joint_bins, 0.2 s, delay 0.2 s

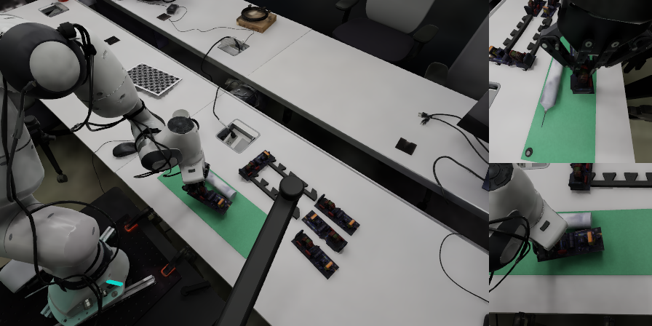R joints 33 23 -19 -152 39 171 57, 395 29 91, 1 -2 -100, -98 -18 -1, 23. Camera 145 -435 977, 41 39 -82, 69 -73 0

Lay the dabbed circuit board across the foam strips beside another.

113 136 132 144 123 121 96 0
